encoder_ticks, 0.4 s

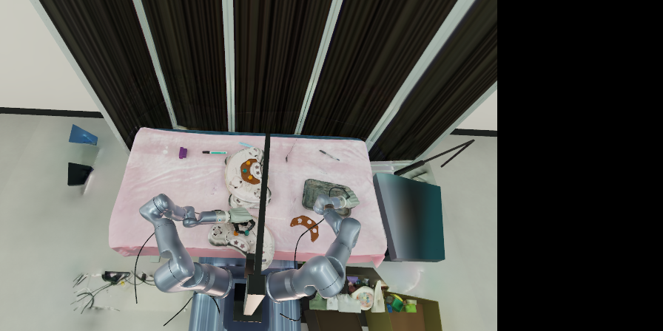R joints 44 -100 48 -47 15 65 -64, 472 -472 23, 43 24 -87, 47 -88 -1, 16, tips -18 97 114, -36 116 137, -40 79 98, -50 82 79, -68 78 74. L joints -61 -89 4 -80 105 40 -29, 266 18 64, -54 -30 -79, 50 -87 -1, 16, tips -11 95 111, 6 114 138, 15 78 86, 28 81 72, 46 79 68. Camera -146 24 1382, 51 0 -86, 4 -100 3
2549,916,2592,1511,2216,2783,1323,16,-18,97,114,-36,116,137,-40,79,98,-50,82,79,-68,78,74,1359,1035,2093,1133,3248,2498,1719,16,-11,95,111,6,114,138,15,78,86,28,81,72,46,79,68

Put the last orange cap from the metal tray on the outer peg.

2549,916,2592,1511,2216,2783,1323,9,-18,97,114,-36,116,137,-40,79,98,-51,82,79,-68,78,74,1356,1034,2105,1151,3263,2517,1699,9,-11,94,111,6,114,138,15,78,86,28,81,72,46,79,68
